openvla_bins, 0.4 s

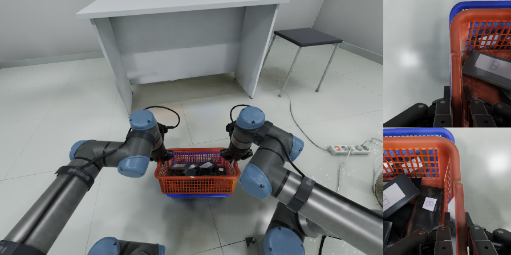R 188 150 725, 3 59 81, 100 -2 -3, 17. L -139 157 733, 3 58 81, 100 -2 -3, 17. Camera 894, -3 -70 -71

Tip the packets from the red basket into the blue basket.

128 152 103 69 129 129 1 128 152 104 70 129 130 0
